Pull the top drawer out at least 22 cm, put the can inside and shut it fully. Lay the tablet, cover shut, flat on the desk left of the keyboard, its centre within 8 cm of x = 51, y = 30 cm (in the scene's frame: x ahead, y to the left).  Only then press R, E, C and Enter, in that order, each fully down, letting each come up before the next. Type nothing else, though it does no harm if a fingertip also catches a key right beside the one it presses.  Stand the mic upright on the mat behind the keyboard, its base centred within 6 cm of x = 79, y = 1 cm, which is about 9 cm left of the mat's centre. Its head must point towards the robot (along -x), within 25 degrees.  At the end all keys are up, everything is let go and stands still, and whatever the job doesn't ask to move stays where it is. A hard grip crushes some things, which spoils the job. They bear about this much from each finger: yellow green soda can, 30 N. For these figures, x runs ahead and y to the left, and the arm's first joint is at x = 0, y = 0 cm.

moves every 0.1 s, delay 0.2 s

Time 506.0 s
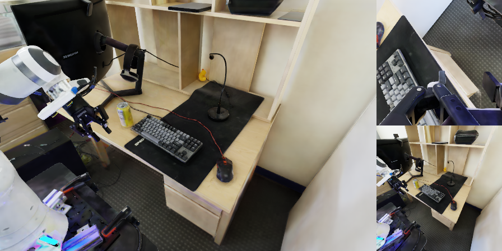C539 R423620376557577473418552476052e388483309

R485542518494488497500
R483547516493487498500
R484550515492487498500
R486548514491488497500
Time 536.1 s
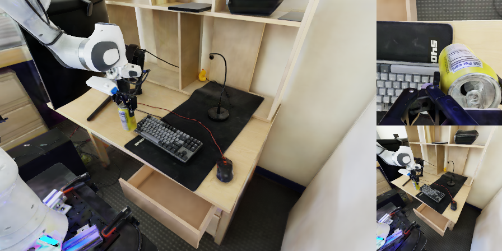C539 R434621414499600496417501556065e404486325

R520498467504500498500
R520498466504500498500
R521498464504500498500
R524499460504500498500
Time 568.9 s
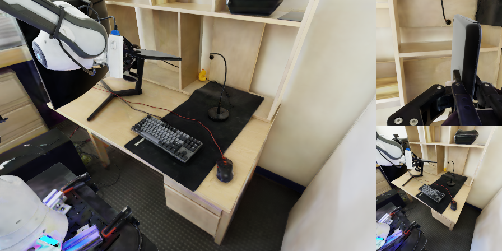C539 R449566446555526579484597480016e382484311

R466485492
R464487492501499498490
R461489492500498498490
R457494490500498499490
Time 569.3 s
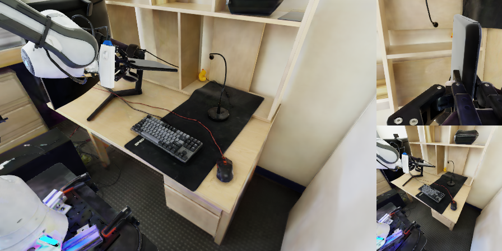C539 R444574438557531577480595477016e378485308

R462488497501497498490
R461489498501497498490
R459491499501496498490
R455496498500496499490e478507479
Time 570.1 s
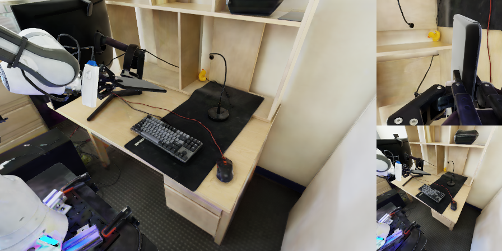C539 R430589425555541573474591469016e370487302

R449503520500489499490
R450502525501489499490
R450506530501488500490
R450509534502487500490
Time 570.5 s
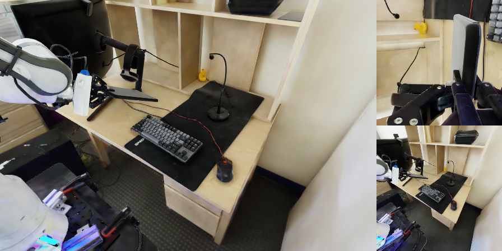C539 R421598421551546573474589462016e370487302

R453507535502488500490
R456510537503488500490
R460510539503488500490
R464508540503489500490
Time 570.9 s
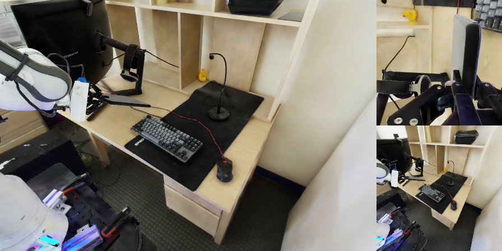C539 R413606422545549575476587458016e376485307

R470502538503491500490
R475499538504492500490
R479496538504493499490
R481494537504493498490
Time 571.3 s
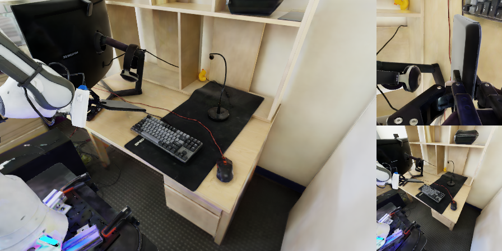C539 R407615424540550577476586456016e385484315

R481493536504494497490
R481491535504494497490
R481490534504494497490
R482489534504494497490
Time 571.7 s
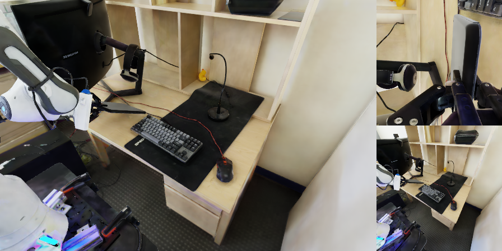C539 R407619426539551577476586455016e393485321

R483488534504494497490
R484486534504494497490
R484484532504494497490
R485481531504494497490
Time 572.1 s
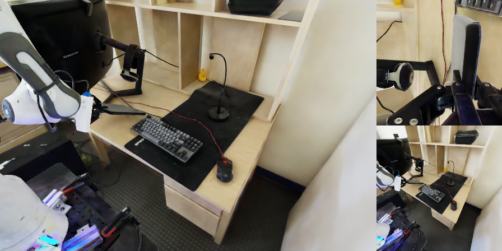C539 R406622427538551577476586455016e398486325

R486479531504495497490
R487478530504495496490
R487477530504495496490
R487480526504496497490
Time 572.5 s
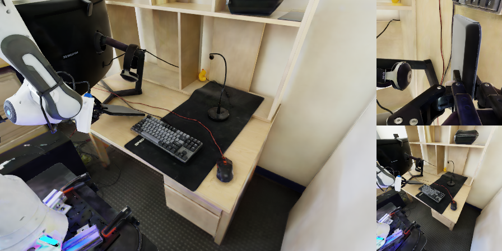C539 R406623427537551577476586455016e401487327

R488486518503497498490
R492493508
R496499501
R499502497
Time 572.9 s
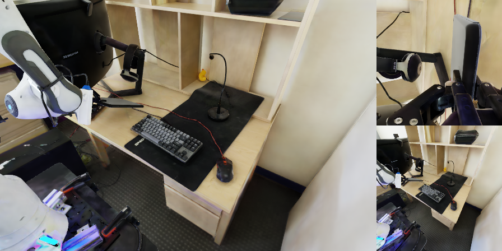C539 R403618434536547581480588457016e400487327

R501502497
R502502497
R502501497
R502501497
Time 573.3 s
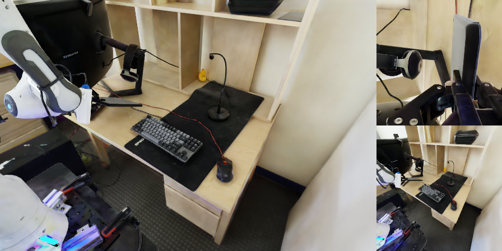C539 R402617435535547581481588457016e400487327

R502500497
R502500498
hold
hold
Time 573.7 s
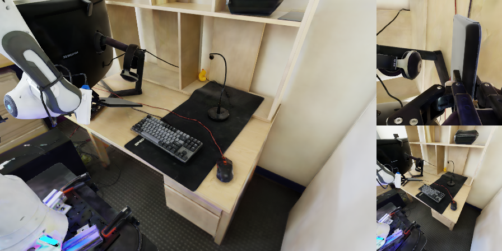C539 R402618435535547581481588457016e401487328

hold
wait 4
R500507500
R500515500
R499523500
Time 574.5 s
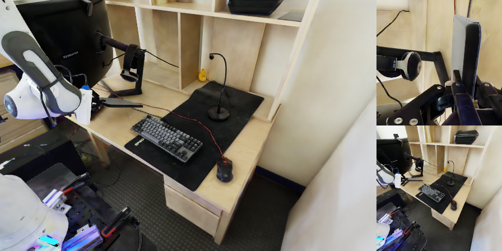C539 R402618435536547581481588457016e401487328

R498531500
R497532501498498502490
R496530502498498502490
R495525504499497502490
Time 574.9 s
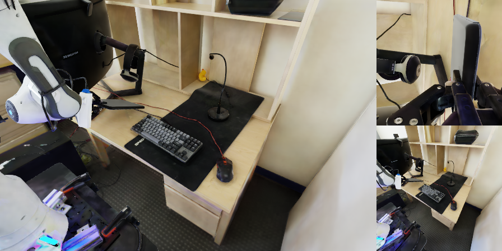C539 R403620434538545581481589459016e404488331

R494519505500497502490
R491520504499497502534
R490523502497497503534
R489528500495497504534
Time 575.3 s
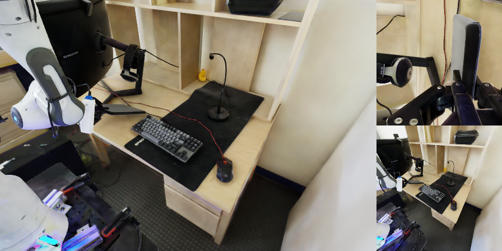C539 R404627433538547580481589458016e411492337

R487535496493497505525
R487541493492497506515
R486545490491497506506
R486545489491497506500
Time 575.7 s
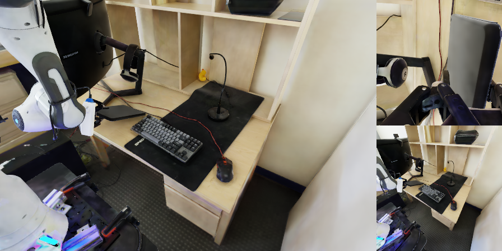C539 R403631432538548579480588456047e414494340

R486542490491497506500
R487538491492497506500
R488530494493497505500
R488527494494497505500
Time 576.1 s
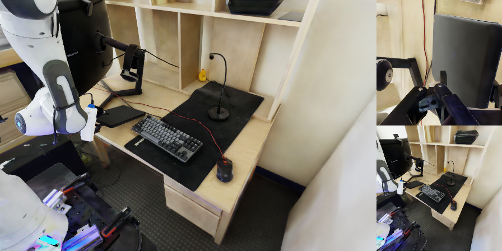C539 R402639430537553576478585452050e418498344

R488525494495497504500
R488525494495497504500
R487525494495496504500
R487525493494496505500e510514512
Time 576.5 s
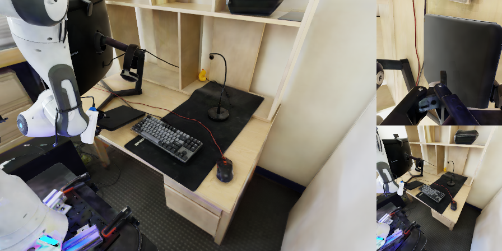C539 R402643429536556574476583449050e420501347

R487525493494497505500e510514512
R487522494495497505500
R487520494495497505500
R488518495496497505500
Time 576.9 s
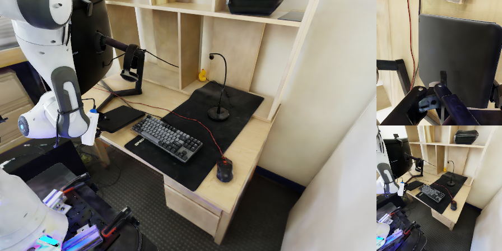C539 R402646428536557574476582448050e421502349

R488517495496497505500
R488516495496497505500
R488516495496497504500
R489515495496497504500
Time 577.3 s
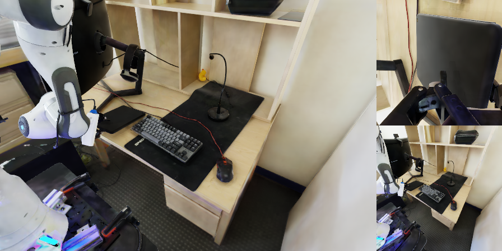C539 R401647428536558573476582447050e421503349

R492511497497498503500
R496506499498498502500
R498502500
hold
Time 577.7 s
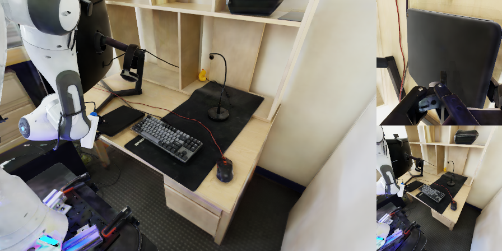C539 R399650426533561572475579445050e423505351

R502497500
R502497500
R502497500
R502497500
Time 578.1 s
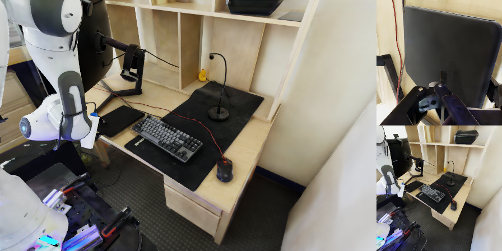C539 R398651426531562572475579444050e424506351

R502497500
R502497500
R502497500
R501497500
R500497500
R500497500
R500497500
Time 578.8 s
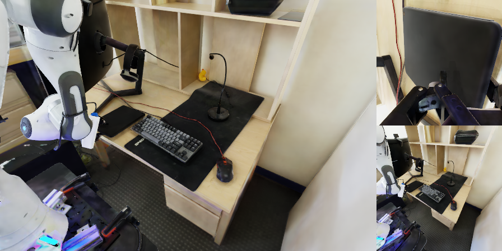C539 R399651426531562572475578443050e424506351

R500498499
hold
hold
R497500492499501501500
